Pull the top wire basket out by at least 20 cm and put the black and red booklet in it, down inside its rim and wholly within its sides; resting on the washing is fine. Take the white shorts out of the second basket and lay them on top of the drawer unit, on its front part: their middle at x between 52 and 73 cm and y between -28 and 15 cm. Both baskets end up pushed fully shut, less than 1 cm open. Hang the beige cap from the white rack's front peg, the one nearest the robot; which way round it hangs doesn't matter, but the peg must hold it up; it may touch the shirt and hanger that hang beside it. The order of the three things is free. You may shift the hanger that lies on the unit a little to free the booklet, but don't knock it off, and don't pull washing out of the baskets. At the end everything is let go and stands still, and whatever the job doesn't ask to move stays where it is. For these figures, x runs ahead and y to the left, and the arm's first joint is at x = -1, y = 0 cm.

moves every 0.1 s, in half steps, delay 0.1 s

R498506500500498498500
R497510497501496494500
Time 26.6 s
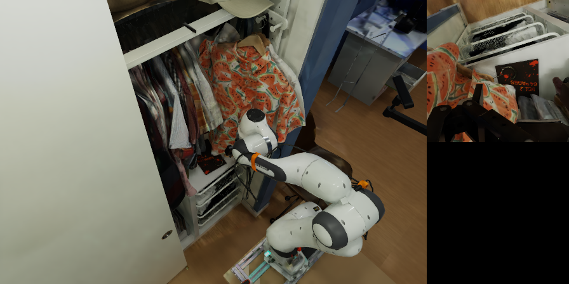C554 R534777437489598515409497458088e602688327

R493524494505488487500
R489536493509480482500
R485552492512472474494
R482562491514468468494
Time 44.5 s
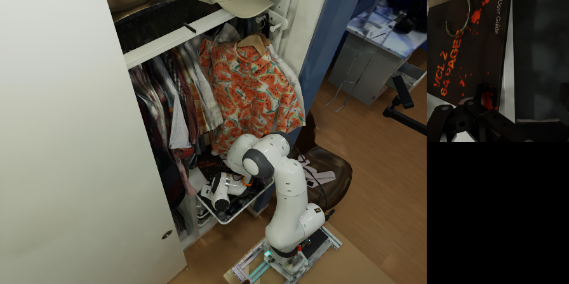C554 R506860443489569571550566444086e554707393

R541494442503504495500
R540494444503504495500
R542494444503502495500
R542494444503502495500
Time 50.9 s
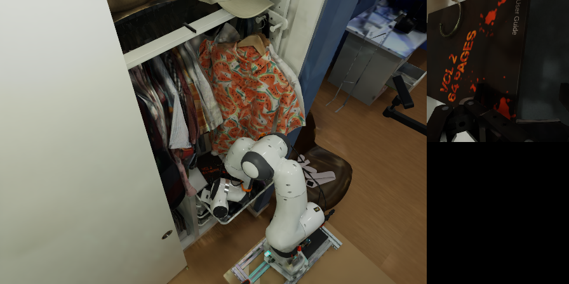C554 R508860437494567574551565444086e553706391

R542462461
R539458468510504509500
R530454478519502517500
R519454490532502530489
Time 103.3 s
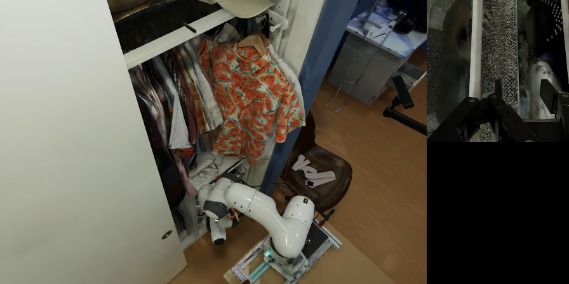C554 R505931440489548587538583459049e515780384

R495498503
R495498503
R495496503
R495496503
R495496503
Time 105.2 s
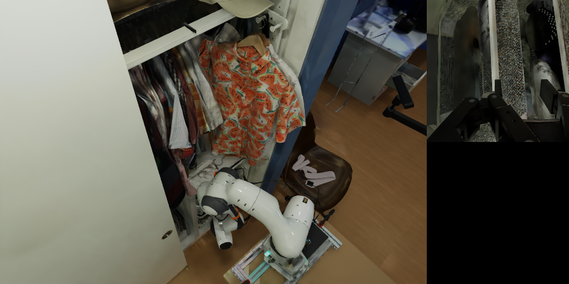C554 R513914430488549586531584456049e513762382

R555356468483524504500
R558350471480528505500
R560336473475532508500
R558368473480526505500
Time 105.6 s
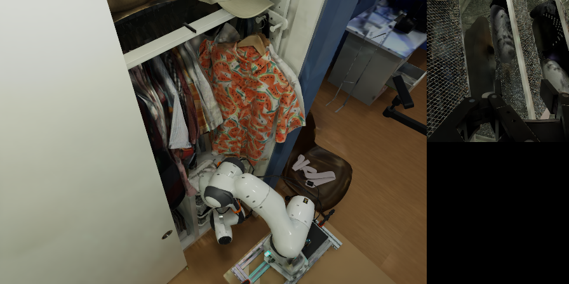C554 R513896430492554584523583449049e518742383

R558360471480526505500
R559354467480528505500
R558342465478530505500
R552328465476530506500
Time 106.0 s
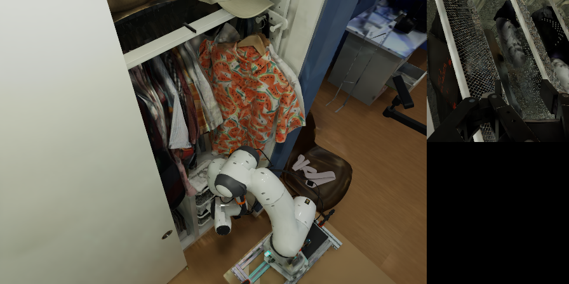C554 R516878430498561579510579440049e530720382

R548366464481520504500
R550364465480520505500
R555364462480524507500
R553354461475528508500
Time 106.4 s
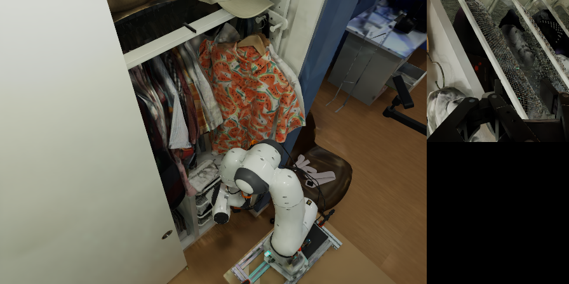C554 R517857431503568574499574432049e547701376

R548338464475528510500
R545330466476526513500
R546328464476526515500
R545336459477526519500
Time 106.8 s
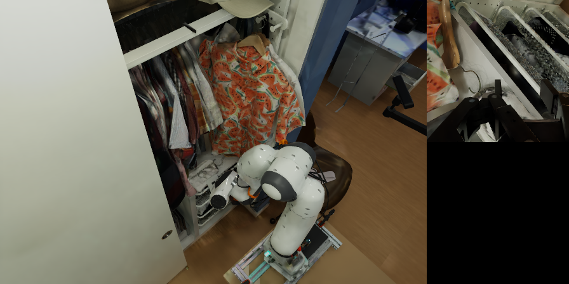C554 R519835431510575565485566426049e568689363

R541346457476524523500
R538356456477524527500
R536364455476524529500
R532370452478526530500
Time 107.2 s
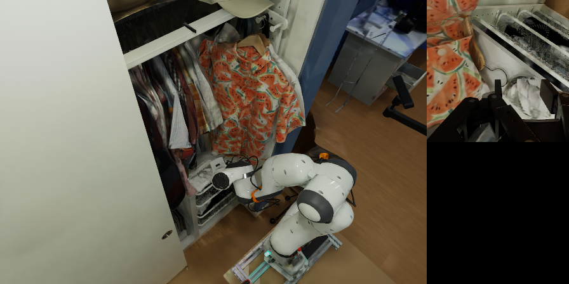C554 R522810432510582556467556424049e593685345

R527376449478526532500
R521384446479526536500
R515388448478524538500
R512388451479524542500
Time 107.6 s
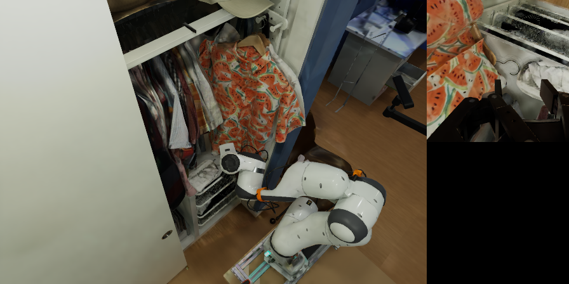C554 R526788430504587550446544428049e613690333

R507388454479524542500
R505390454479526544500e588560460
R503390453477524544500e574556465
R501390455477526544500
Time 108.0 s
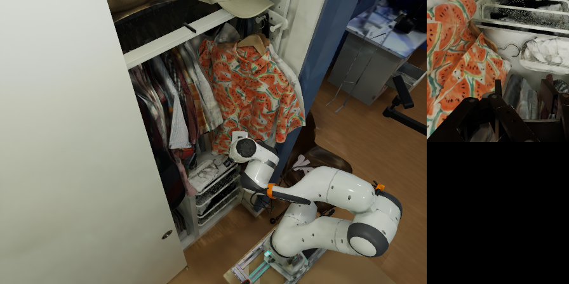C554 R528769429492589545428527436049e626698326

R502390459479526544500
R503390464479528544500
R503392464478528546500
R503392464477528546500
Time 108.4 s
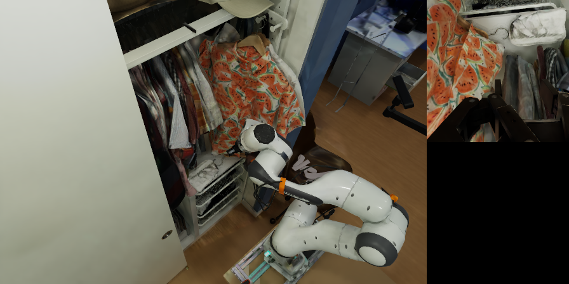C554 R529749427479588543416506446049e633704321

R500390465477528546500
R500390465477528544500
R498390467477528544500
R498390467477528544500
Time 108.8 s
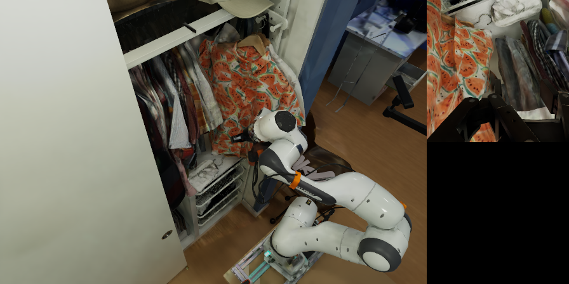C554 R530730426466584542410483461049e636708319

R498388467479526544500
R499386469478524546500
R501386471480522547500e495508476
R506384475480518547500e496508481
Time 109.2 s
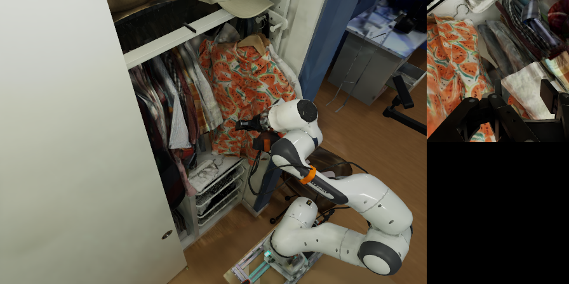C554 R532710425454577543411460477049e637709317

R509382480482516547500
R512378486486512550500
R513374491488510551500
R517370498491506555500
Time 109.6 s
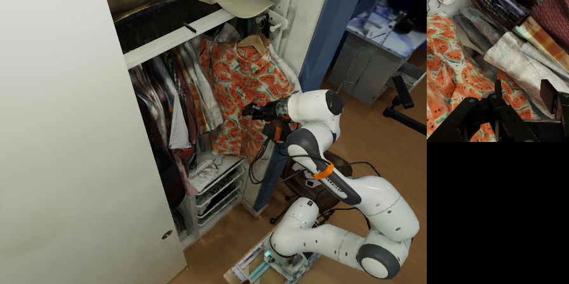C554 R536690426442567547421440488049e636710314

R517368504493502556500
R519366507495500556500
R517364508495498556500
R513362507496496559500
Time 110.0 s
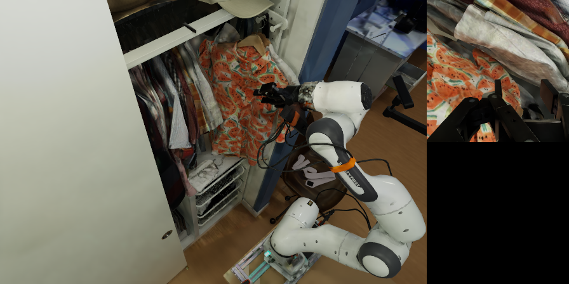C554 R543668429430549552438422492049e637711315

R511358507496494559500
R508358508496492559500
R507358512496492559500e508486543
R506356516497492557500e501480546
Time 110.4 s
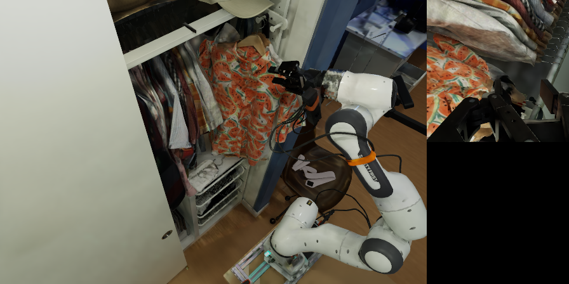C554 R551646432421527555462408491049e639711317

R505356522497494557500
R504354526497496555500
R501352529497494555500
R503352532497494555500
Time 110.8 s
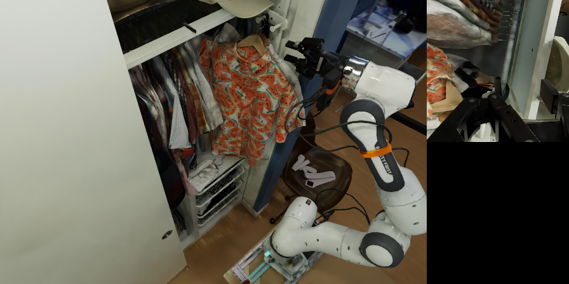C554 R558623435418503557489401488049e639709321

R505350532497494555500
R492394525496492540500
R477440517496490526500
R469476511495490513500
